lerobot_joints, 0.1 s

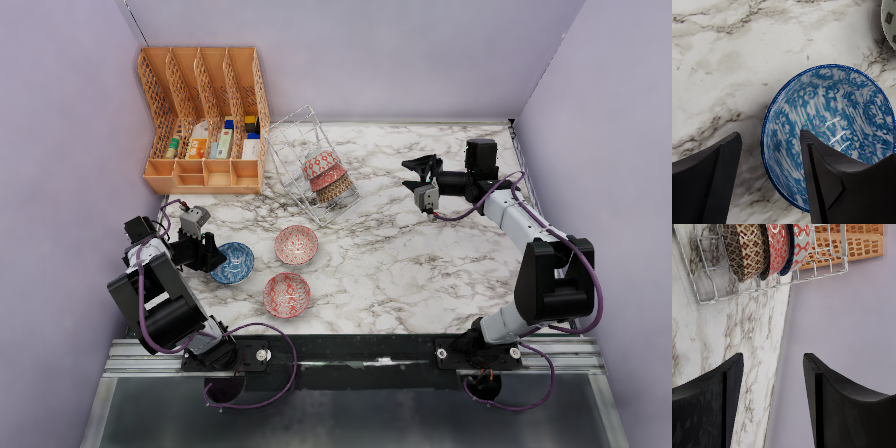R joints 5 88 60 -11 -61 -105, 394 -139 211, 29 90 -31, 44 16 88, 49. L joints 36 81 38 -30 50 50, 253 353 55, 58 -51 -63, -46 -85 26, 50. Camera -168 42 961, 49 -1 -87, -1 -100 0
{"right_j1.pos": 4.6, "right_j2.pos": 88.1, "right_j3.pos": 59.6, "right_j4.pos": -11.1, "right_j5.pos": -61.4, "right_j6.pos": -105.0, "right_grip.pos": 54, "left_j1.pos": 36.1, "left_j2.pos": 81.4, "left_j3.pos": 37.7, "left_j4.pos": -30.2, "left_j5.pos": 49.8, "left_j6.pos": 49.9, "left_grip.pos": 54}

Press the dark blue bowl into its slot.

{"right_j1.pos": 4.6, "right_j2.pos": 88.1, "right_j3.pos": 59.6, "right_j4.pos": -11.1, "right_j5.pos": -61.3, "right_j6.pos": -105.0, "right_grip.pos": 54, "left_j1.pos": 36.1, "left_j2.pos": 81.4, "left_j3.pos": 37.7, "left_j4.pos": -30.2, "left_j5.pos": 49.8, "left_j6.pos": 49.9, "left_grip.pos": 54}
